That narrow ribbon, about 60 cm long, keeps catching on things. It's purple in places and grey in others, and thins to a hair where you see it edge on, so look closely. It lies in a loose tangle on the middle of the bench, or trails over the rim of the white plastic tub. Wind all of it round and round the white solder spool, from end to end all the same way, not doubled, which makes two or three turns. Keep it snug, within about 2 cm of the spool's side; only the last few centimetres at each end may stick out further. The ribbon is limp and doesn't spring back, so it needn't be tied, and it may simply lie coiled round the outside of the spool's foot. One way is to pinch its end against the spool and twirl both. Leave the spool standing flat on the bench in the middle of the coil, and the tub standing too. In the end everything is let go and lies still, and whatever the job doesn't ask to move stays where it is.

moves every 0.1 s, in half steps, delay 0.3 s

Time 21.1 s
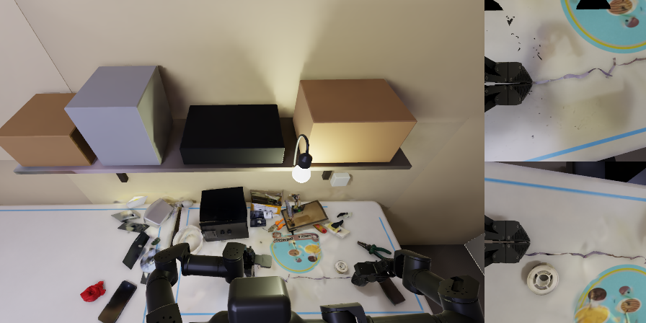C548 R626804331476597500497500600002e634676275 L503806340513599497478500403001e420734326

L487498501
L489498501
L489498501
L487498501
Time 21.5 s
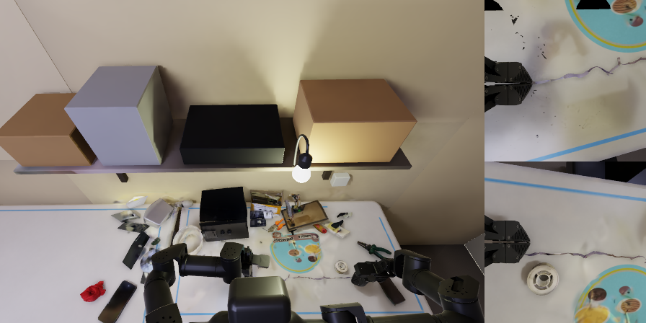C548 R626804331476597500497500600002e634676275 L500806340513599497478500403001e418734325

L488498502
L488498502
L488498502
L488498502
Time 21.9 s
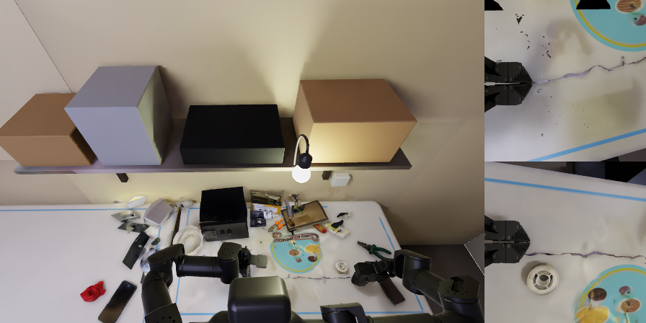C548 R626804331476597500497500600002e634676275 L498806340513599497478500403001e415734324

L489498501
L487498501
L489498501
L488498502
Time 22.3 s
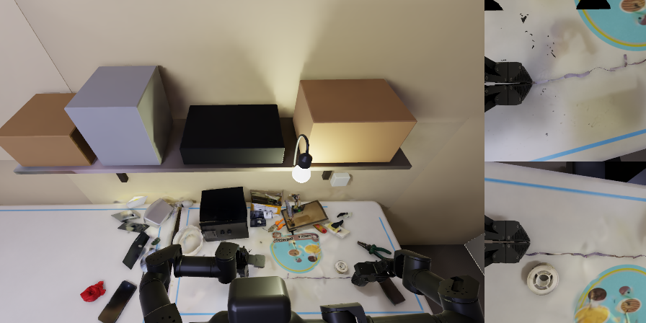C548 R626804331476597500497500600002e634676275 L496806341513599497478500403001e413733323

L488498502
L488498502
L489498501
L488498502
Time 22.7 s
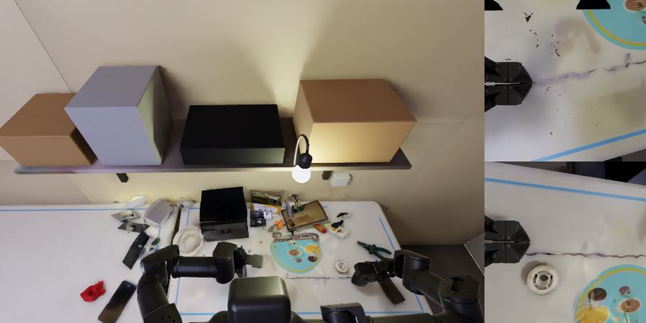C548 R626804331476597500497500600002e634676275 L493807341513599497478500403001e411733322

L489498501
L488498502
L485498502
L488500502
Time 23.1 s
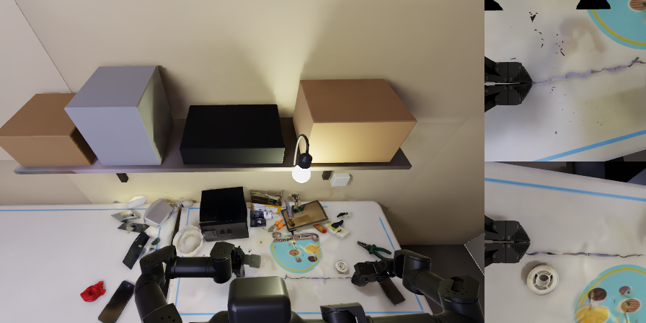C548 R625804331476597500497500600002e634676275 L491807341513599497478500403001e409732321

L500500500
R504498500 L500500500
R504498500
hold
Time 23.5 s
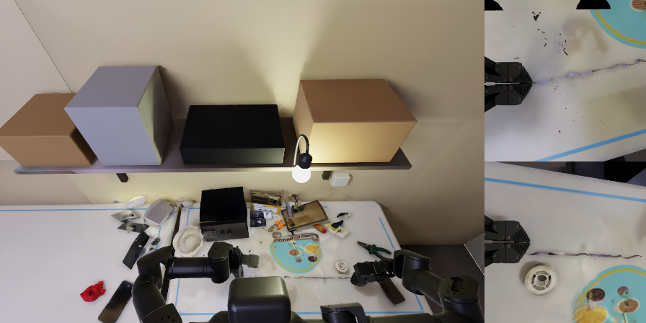C548 R625804331476597500496500600002e634676275 L490807341513599497477501403001e407732320

L501502502500500500514
L503504501500500500511
L503502501500500500508
R496500500
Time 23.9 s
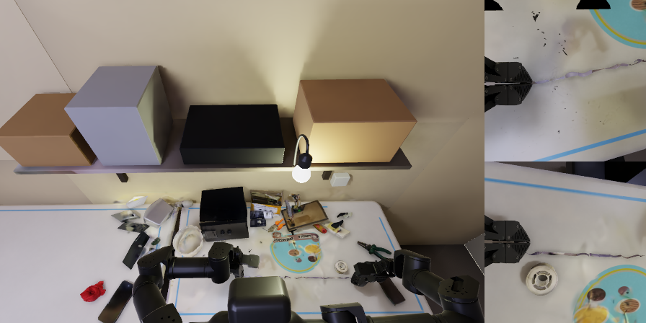C548 R625804331476597500496500600002e634676275 L490807341513599497477501403002e407732321

R496500500
R496500500
hold
hold
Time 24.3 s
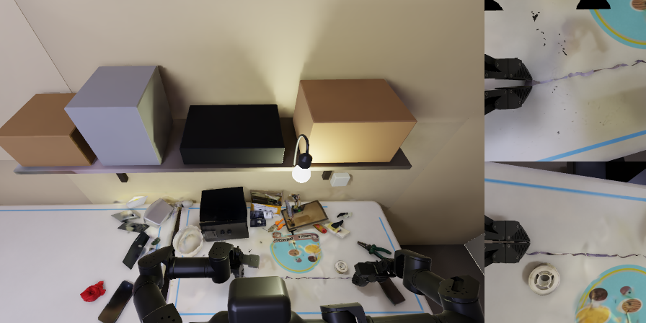C548 R626804331477597500497500600002e634676275 L490807341513599497477500403011e407732321

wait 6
R515502514 L501470502500500496500
R530502529 L500440504498500492500
R533500534 L500438512500500493500
R530498548 L500452516500500488500
R528498565 L501462513496500481500
R529498578 L497462518495498480500
R518498556 L498476513498498488500
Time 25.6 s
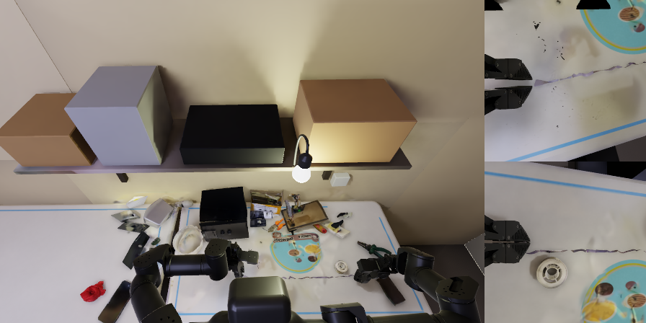C548 R630804335476597498496501600002e635681277 L491798341518598496477500403011e405729320

R502498556 L499480514498498488500
R494498566 L501478511495500482500
R485498582 L495474519496496481500
R491496561 L496484514498496488500
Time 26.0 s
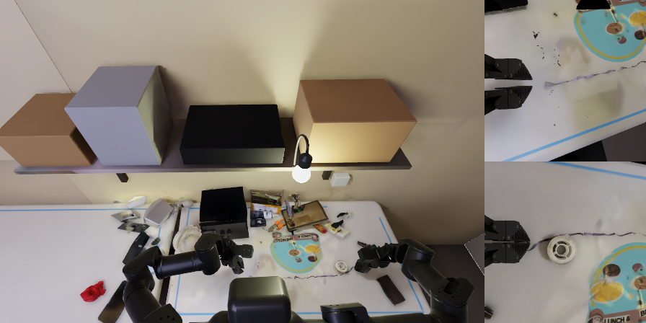C548 R634804346476597498496501600002e635692280 L491792344529595493476500403011e399729316

R477496552 L496484514498498488500
R466496554 L499480514496500481500
R448496562 L496476521496498481500
R463496544 L495484515498498488500
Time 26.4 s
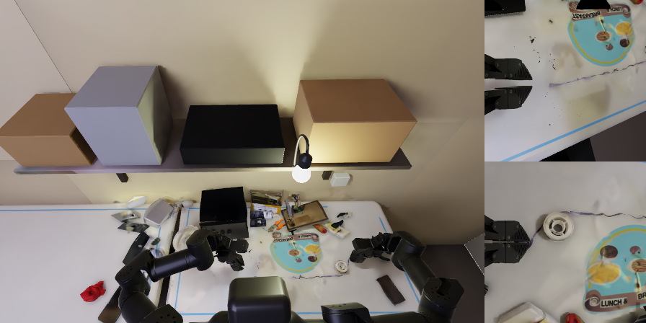C548 R632805358476597499496501600002e634702284 L491788345539591490477500403011e395730312

R456494532 L495494507
R445496525 L497500502
R425496527
R453498518
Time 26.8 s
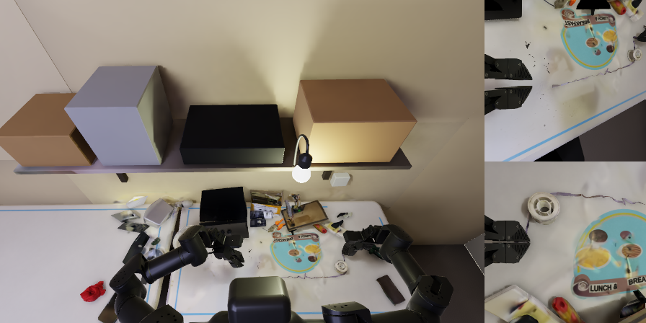C548 R624805367476597499497500600002e632708287 L491784348549587488476500403011e392730309

R451496503
R443496489
R426498480
R454502485
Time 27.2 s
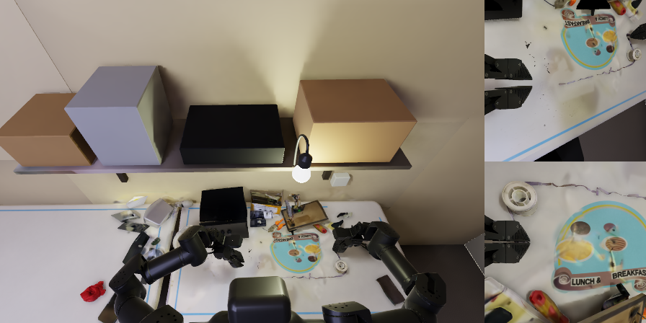C548 R613805370476597499497500600002e631709288 L491784348549587489477500403011e392730308

R461502472
R459502457
R448502442
R468502461
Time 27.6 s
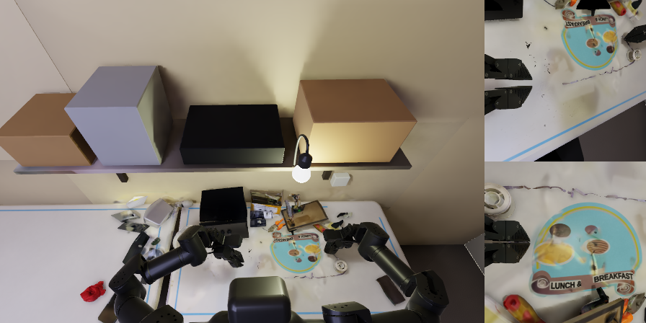C548 R601804368476597500497499600002e632707287 L491784348549587489477500403011e392730308

R482502453
R488500438
R487502420
R493502444
